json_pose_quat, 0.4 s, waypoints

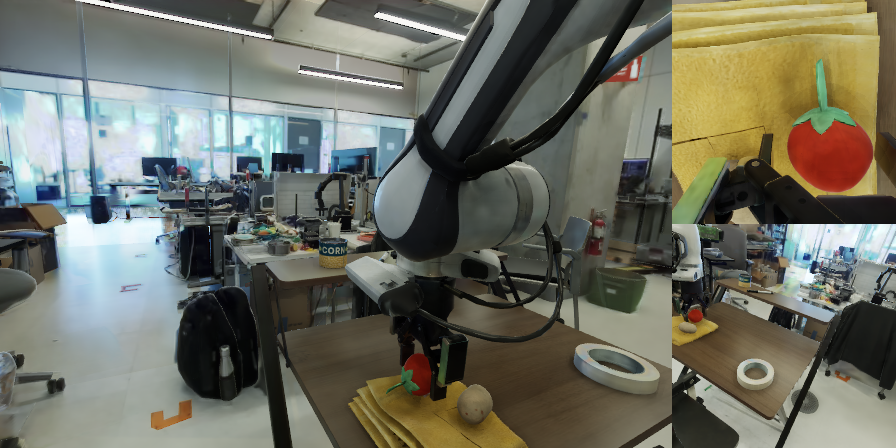R 587 206 41, 0 -2 -100, 100 -5 1, 76. Camera 237 499 341, 91 -39 -17, -39 -92 3
{"arm": {"position": [0.587, 0.206, 0.041], "rotation": [0.010, 0.726, 0.688, -0.007], "gripper": 0.076}}

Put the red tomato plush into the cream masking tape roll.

{"arm": {"position": [0.589, 0.208, 0.040], "rotation": [-0.001, 0.717, 0.697, -0.002], "gripper": 0.032}}
